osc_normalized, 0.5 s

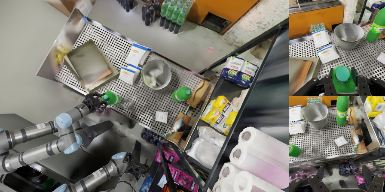R 260 -173 436, 50 0 -87, 1 -100 1, 87. L 405 217 339, 69 -16 -71, -22 -97 0, 45. Camera 493 -39 1333, 6 5 -100, 58 -81 -1

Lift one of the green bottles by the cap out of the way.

[0.000, 0.000, 0.000, 0.000, 0.000, 0.000, -0.99, 0.001, 0.001, 0.039, 0.009, 0.002, 0.004, 1.00]
